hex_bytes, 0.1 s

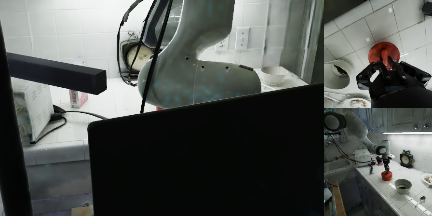R 34 574 1348, 0 100 0, -98 0 20, 23. Camera 648, 0 43 90, 100 0 0

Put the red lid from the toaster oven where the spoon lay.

800800800800800800FFC
